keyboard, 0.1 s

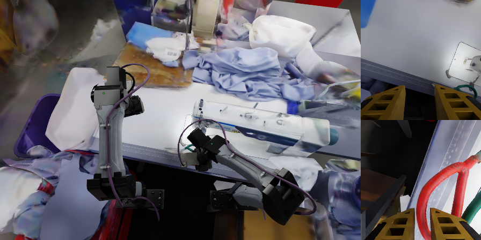R 88 875 228, -20 98 -1, -17 -2 99, 13. L -173 669 389, 9 93 37, 97 -16 19, 29. Camera 1045, 1 89 46, 100 -1 0

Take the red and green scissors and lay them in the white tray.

R> a13 r1 w9 i3 q1 x13 L> d13 f11 w9 k3 q7 l3 z4
